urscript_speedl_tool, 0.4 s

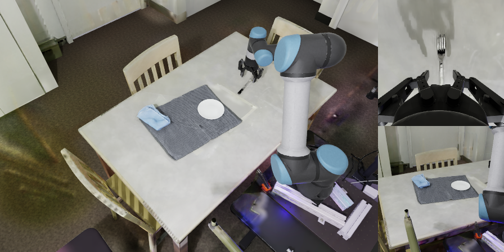R 328 1109 1178, 0 100 0, 79 0 -61, 65. Camera 1162, 0 80 60, 100 0 0

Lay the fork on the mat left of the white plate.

speedl(in_tool([0.000, 0.001, 0.000, 0.00, 0.00, 0.00]), a=5)
rq_move(59)
